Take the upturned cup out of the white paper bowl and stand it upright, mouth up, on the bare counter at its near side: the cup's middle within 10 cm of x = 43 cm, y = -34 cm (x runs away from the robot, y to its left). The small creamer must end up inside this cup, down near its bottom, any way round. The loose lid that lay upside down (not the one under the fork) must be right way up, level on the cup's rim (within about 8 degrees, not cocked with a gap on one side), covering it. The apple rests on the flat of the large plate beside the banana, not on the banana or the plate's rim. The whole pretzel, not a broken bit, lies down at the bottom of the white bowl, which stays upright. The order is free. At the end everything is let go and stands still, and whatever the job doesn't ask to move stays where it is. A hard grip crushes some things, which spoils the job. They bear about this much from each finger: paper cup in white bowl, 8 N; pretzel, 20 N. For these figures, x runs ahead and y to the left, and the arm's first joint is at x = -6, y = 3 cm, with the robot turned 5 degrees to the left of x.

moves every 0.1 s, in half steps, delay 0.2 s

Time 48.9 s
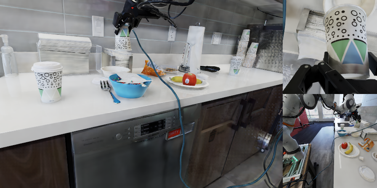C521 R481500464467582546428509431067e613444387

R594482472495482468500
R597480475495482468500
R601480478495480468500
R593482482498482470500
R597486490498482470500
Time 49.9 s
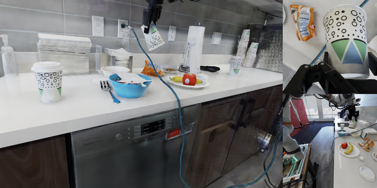C521 R516496457495594535458530414067e627429382

R599512517497484472500
R598516521497484472500
R597518526498484473500
R573512524501488480500
R574512528503488480500
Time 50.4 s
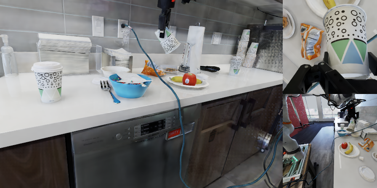C521 R532499458508595532473533409067e631426381

R579514532503488477500
R590516538505486474500
R571510536505490481500
R575510537506488479500
R580510538505486478500
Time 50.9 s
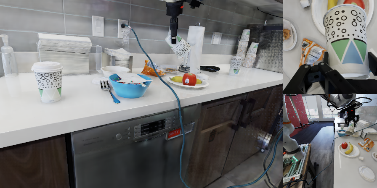C521 R545504461519594530486532406067e635424380

R590514541505484474500
R572508534506488479500
R574508536505488478500
R578510536505486478500
R587512541504484475500
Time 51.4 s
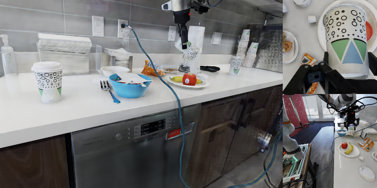C521 R559509465529591530499532405067e637423380

R568506536505488481500
R571508536506488479500
R574508538505486478500
R586512540505484474500
R568506536505488481500
